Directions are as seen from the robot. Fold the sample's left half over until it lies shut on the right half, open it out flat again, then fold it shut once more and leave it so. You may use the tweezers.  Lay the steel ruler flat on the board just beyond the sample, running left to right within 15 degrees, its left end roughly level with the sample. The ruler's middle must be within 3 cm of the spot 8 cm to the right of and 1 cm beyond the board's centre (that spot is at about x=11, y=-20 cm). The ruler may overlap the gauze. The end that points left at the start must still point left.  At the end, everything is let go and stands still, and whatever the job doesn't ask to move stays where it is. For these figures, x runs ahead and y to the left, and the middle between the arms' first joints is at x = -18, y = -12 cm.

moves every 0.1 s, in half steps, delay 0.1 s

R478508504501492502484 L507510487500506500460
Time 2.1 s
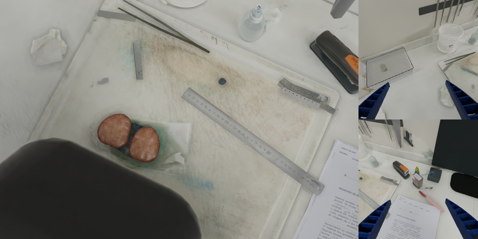C579 R592711267506559581600501492102e549656157 L409709362562555556565503424102e370696263

R455518509503484501484 L517518476499512503460
R436528514504476503491 L523530462497518504460e475480477
R420530519504472504500 L529534454499524503460e466472472
R410536520504468504500 L531546445496526504460
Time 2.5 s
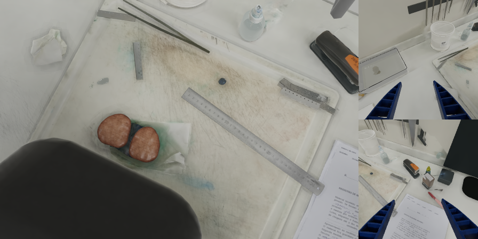C579 R582715269494557582600501506087e549660158 L413712356567555549557504418050e368694260

R397540522504464504500 L535548440496528504460
R388544527507460505500 L541548435497532504474e479480484
R382546527507458505500 L544552431496534504492e471474487
R376548528505456506500 L541558426495534507500
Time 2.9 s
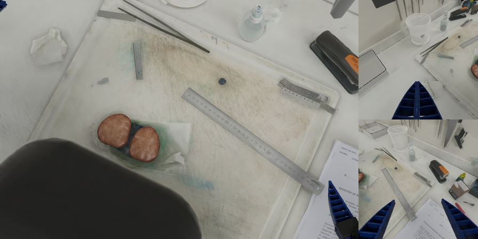C579 R560723273470554579594503534087e549668163 L421722344574558533537504407000e365691257

R372550530507454505500 L545556424496536506500
R372550530507454505500 L548554425496536504500e485484505
R371550528505454506500 L546556426496536504500e479480512
R374546529507454505500 L541556426496536506500
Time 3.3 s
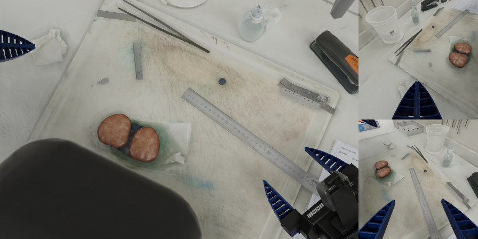C579 R534734278444550566578503563087e550678173 L431733329578562511512504401000e362689257

R376546528507456505500 L544554427496536506500
R385542528504458504500 L543548434497534504500
R390540526504460504500 L539544438497532504500e495494530
R402534524506464504500 L534540447497526504500e491488531
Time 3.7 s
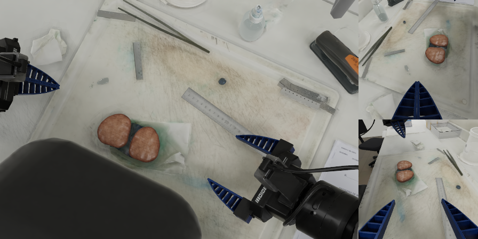C579 R510744283425546547554502584087e550688189 L439744314576565491486502401000e362689261

R410532520504468504500 L531536449498526505500
R428526518504476503500 L526530458499522503500
R443520515504480503500 L522522467499518503500
R468510507501488502500 L512514483498508501500e498496514
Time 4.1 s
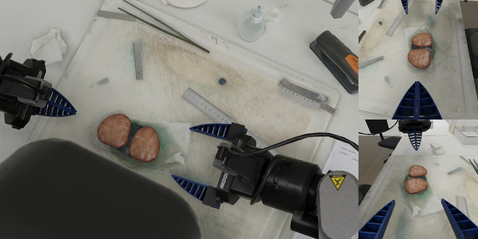C579 R493750287415543532536500593087e547695202 L445750305571567478470500405000e362689266

R488502504 L504504496e494492510
L498502501
hold
hold
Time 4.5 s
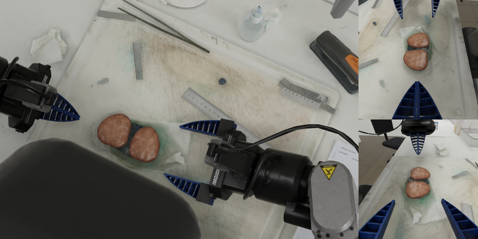C579 R490751287414542529532500595087e546696206 L446752303570567476468499405000e362688267

R488508504 L504506500
R475514508 L508512498
R460520513 L512520496
R453526517 L513526496
R449528519 L515530495
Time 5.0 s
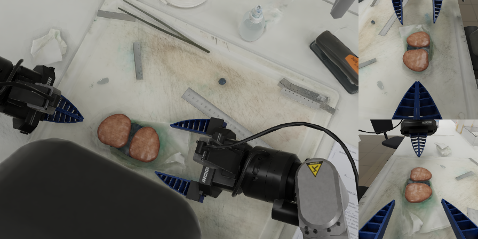C579 R485755289414543529532501595087e543697208 L447755303570567476468499405000e363690267

R449526519 L517530494e510508502
R456520515 L519526493e510508502
R463516512 L519524493
R481508507502498499490 L520516495
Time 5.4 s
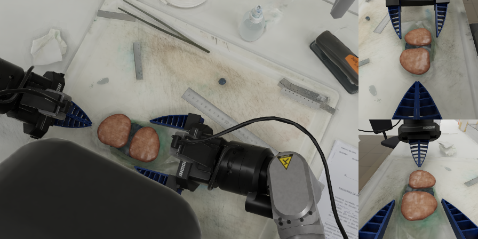C579 R476760292414542529532501595087e538700212 L450760302570567476468499405000e366692268

R493502504502498499490 L518510496
R501500502500500500463 L510504497
R500500500500500500467 L504500498
R498498501501500502481
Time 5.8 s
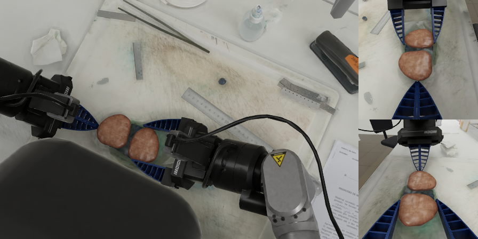C579 R474761293414543528532500595063e537701213 L453762301570567476468499405000e368693268

R499498503501500502486
R501498502500500500486
R501498502500500500486
hold
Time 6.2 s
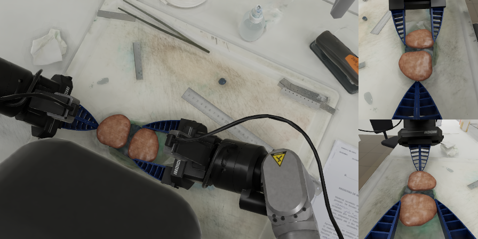C579 R474761293414542528531500595060e537701213 L453762301570567476468499405000e368693268

hold
hold
hold
hold
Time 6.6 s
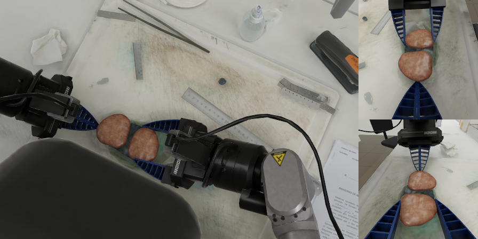C579 R474760293414542528531500595060e537701213 L453762301570567476468500405000e368693268

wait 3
L505500497
L513500496
L513494494
L512486496
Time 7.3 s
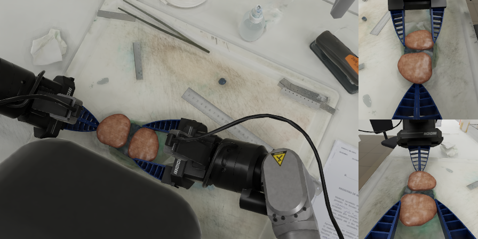C579 R474760293414542528531500595060e537701213 L454762300570567476468499405000e368694268

L505474497
L502464499
L505458497
L511454495
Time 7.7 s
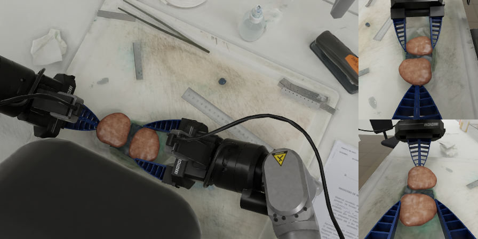C579 R475761293414542528532500595060e537701213 L455757300570567476468499405000e367692268

L521456492
L526458489
L531466487
L531474487
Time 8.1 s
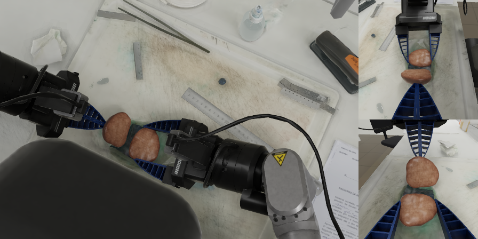C579 R475761293414543528531500595060e537701213 L459748299570567476469499405000e366691269

L528484488
L523490488
L516496492
L510498493
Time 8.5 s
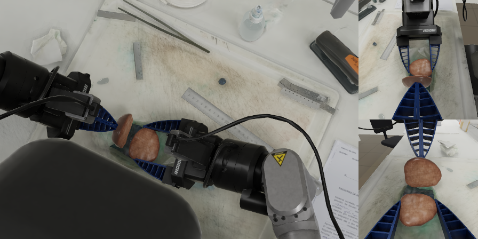C579 R474761293414543528531500595060e537701213 L464745297571567476468500405000e367692270

R500496500500500500529 L504500496
R502494499500500500529 L503500496
R514482493500500500520 L503500496
R527470487
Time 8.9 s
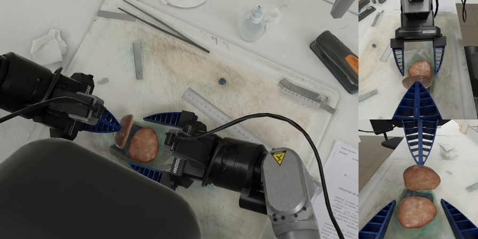C579 R474758293413541528531500595086e537700213 L465745297571567476468500405000e368693270

R532468493500502496488 L503502496
R530470498500500496488 L504502498
R519474502499500498460 L504500498
R508478507499500498460 L504500498
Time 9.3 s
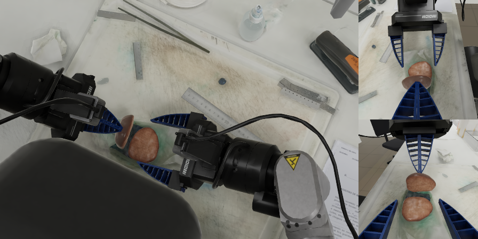C579 R478751292414542529532500595070e541699210 L466744297571566476468500405000e368693270

R503486505501500497460 L511500495
R504496503501500497460 L516500492
R506504499499502498469 L523502488
R508508498499502498488 L528506488
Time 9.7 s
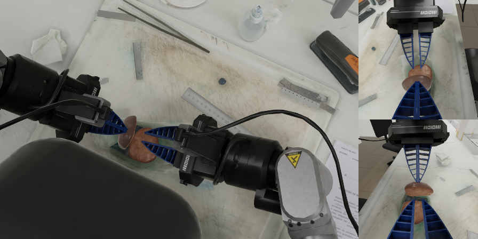C579 R478748293414541529531500595007e542698210 L469744296571566476468500405000e369694270

R512512496 L528510488
R517516498 L526514489
R521522496 L504508496
R521526496 L484502504
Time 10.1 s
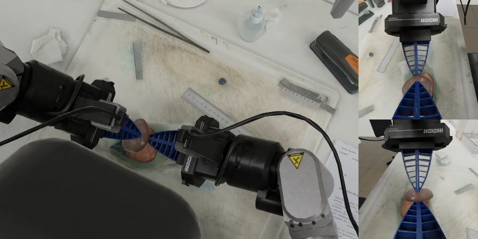C579 R479749293414541529532500595000e542698210 L474745294571566476468500405000e372697270

R521530496 L464502513
R518532496 L455504518
R515532495 L457512517
R512530496 L464516513
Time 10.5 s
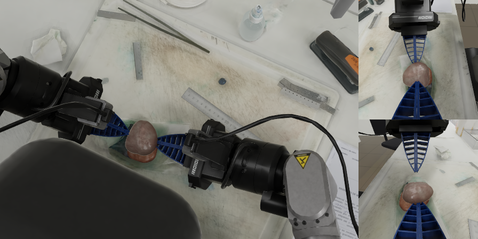C579 R482755292414541529532499595000e542699211 L468746296571566475467500406000e369694270

R508522498 L478512509
R506516499 L489506505
R506510499 L497502504
R506506499 L497500504
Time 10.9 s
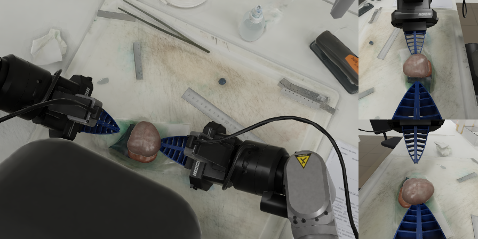C579 R482758292414542529532500595000e541699212 L464748297570567475468499405000e368693269

R506504499
R506504499
R506506499
R506506499
R504504498
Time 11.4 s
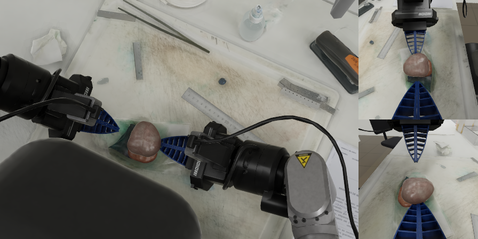C579 R483758292414542529532500595000e541699212 L464748297570567476468499405000e368693270

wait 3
R496496500500504500500 L498500501500504500500
R489492501500510500500 L499500503500510500500
R487480500500508500500 L500500504501506502500
R488470499
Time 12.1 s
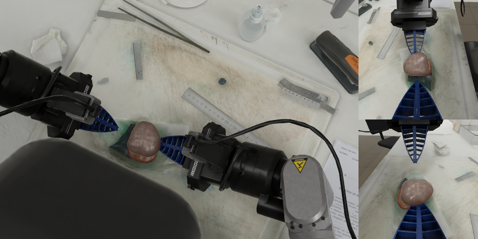C579 R482757292415542532536500593000e540699209 L464748298570567474465500406000e368693271

R485462505 L501502497
R479462506 L500502496
R473466509
R469472509 Le495494507
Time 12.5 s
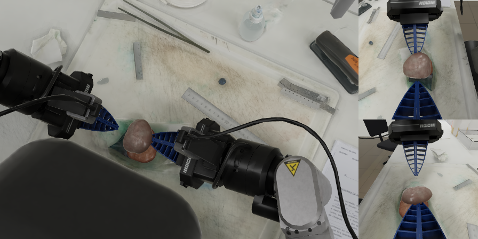C579 R478750293416542533537500593000e541699207 L464748298569567474465500406000e368693272

R465478511 Le493492508
R464480513 L498500501
R469488513 L495502503
R472492512 L489506505
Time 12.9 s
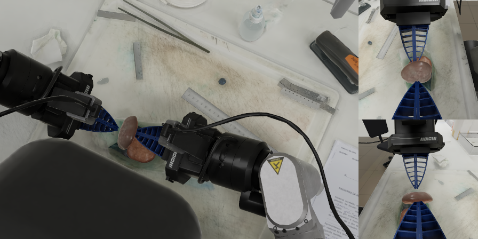C579 R473747296416543533537500593000e540699208 L464748297569567473464500407000e367692273

R487496502500500500520 L482512509
R504496494500500500520 L479516508
R523506484500500500540 L478524509
R535516480500500500532 L477530512
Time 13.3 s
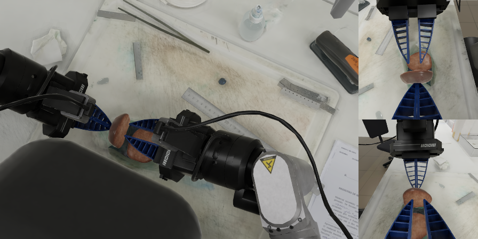C579 R471746296416542533536500593025e539700209 L460751299569567473464500407000e367692272

R535532480498500501540 L480538510
R528540484498500501540 L487540506
R510546488498502501526 L495536503
R495544494498502501509 L498530501
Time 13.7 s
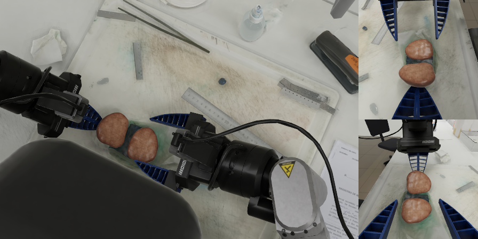C579 R477752292415542533536499593081e540699207 L457758300569567473464500407000e367693271

R482536500 L493520504
R479530506 L487512506
R479522508 L484506508
R481516507 L483502511
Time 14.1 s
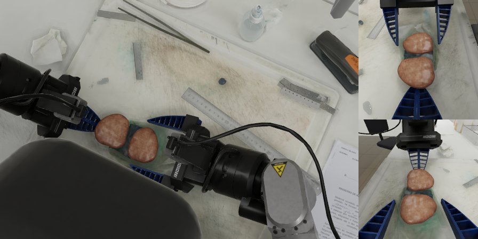C579 R475759292416542533536500593086e537701209 L455762300569567473464499407000e368693271

R488508504500500500491 L482502509
R494502501500500500491 L484502508
R498500501500500500463 L489502505
R498500501500500500468 L495500503
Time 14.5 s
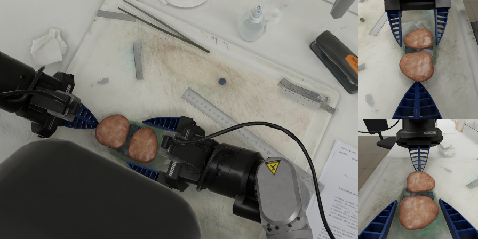C579 R473761293416542533536500593071e535701210 L453762302569567473464499407000e368693271

R498500501500500500482 L496500502
R498500501500500500486 L497500504
R498500501500500500486 L497500504
R498498501500500500486 L497500504
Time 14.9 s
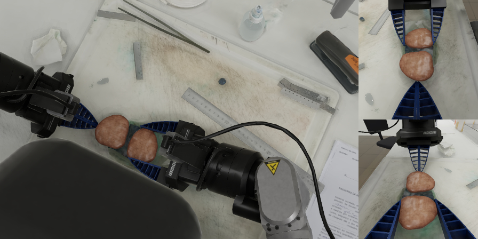C579 R473761293416542533536500593060e535701210 L453762302569567473464499407000e367693271

hold
hold
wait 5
L504500491
L510500484
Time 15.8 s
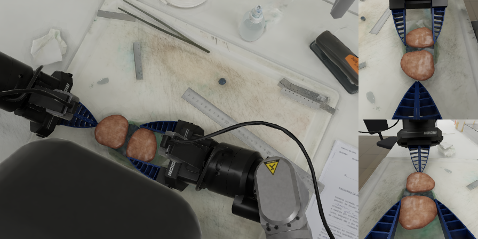C579 R472760293416542533536500593060e535701210 L452762302569567473464500407000e367692271

L511494486
L511486490
L505474497
L504464498
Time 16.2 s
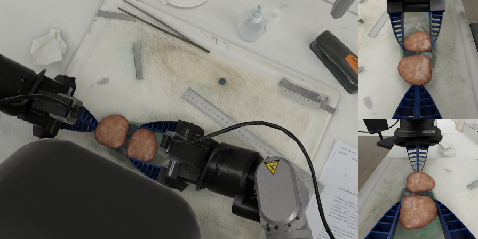C579 R473760293416542533536500593060e535701210 L454761300569568473465499407000e366692271

L509456496
L513454494
L521456492
L526458489
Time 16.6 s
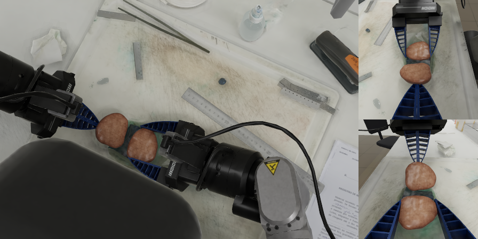C579 R473761293416543533536500593060e535701210 L455752300569567474465499406000e364690271

L532464488
L534472488
L528484488
L523490488
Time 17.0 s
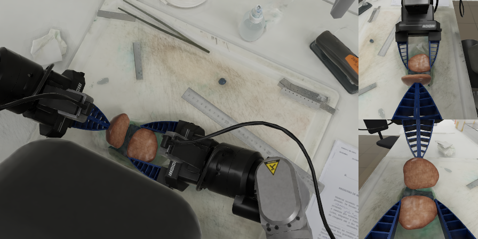C579 R473761293416543533536500593060e535701210 L461746298569567474465499406000e365690272

L516496492
L513498494
R500498500500500500529 L506500495
R502496499500500500529 L503500496
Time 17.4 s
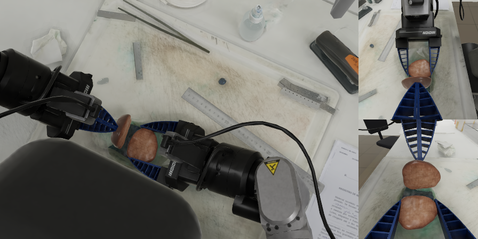C579 R473760293416542533536500593064e535701209 L464745297569567473465500407000e366691273

R518482491500500500520 L503500496
R532468484 L503500496
R537468488501500497488 L503500496
R530468496501498497488 L504500498
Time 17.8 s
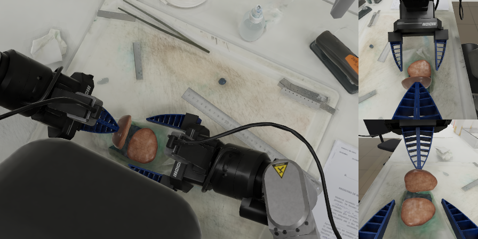C579 R475755292415541533537500593085e538700207 L465745296569567473464500407000e366691273

R517474503498500496460 L504500498
R508478507500500496460 L505500497
R503488505501500497460 L512500496
R504498503501500497460 L517500494
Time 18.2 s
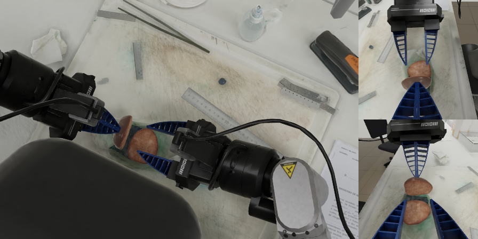C579 R477749293415541533536501593038e541699206 L466745296569567473464500407000e367692273

R506504499501500497469 L522502491
R508506498501500497488 L528504488
R512510496 L528508488
R516516496 L526514489
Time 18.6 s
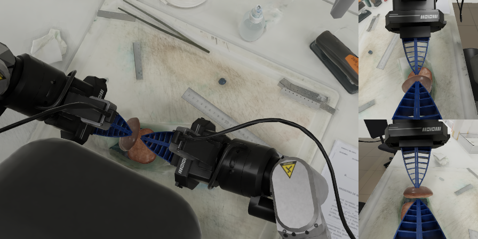C579 R477748293415541533536500593000e541699207 L471744294570567473464500407000e370694274

R521524496 L505508497
R522526496 L487500504
R521530496 L465494515
R518534496 L452492520
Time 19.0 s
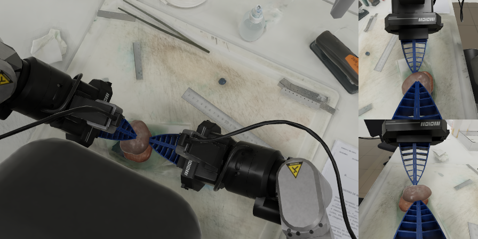C579 R480752292415541533536500593000e541699207 L471745294569567473464499407000e370694274

R513532496 L440492523
R512530496 L438492524
R508522498 L437488527
R508516498 L439486526
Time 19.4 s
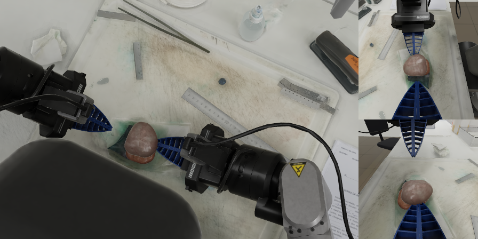C579 R481757292415541533536500593000e540699208 L460743297569567472463499407000e364689273

R518508496 L446488522
R529502490 L455490518
R525502492 L477494512
R513506496 L492498506e492488506
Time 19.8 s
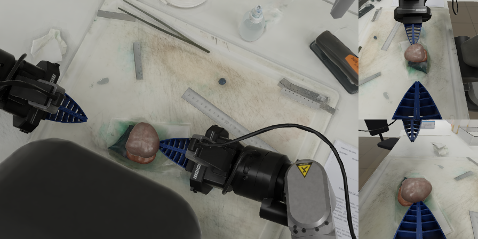C579 R484757291415541533536500593000e540699208 L450741301569567473464499407000e359684272

R504506496 Le494492505
R504506496
R506506495
R507506496
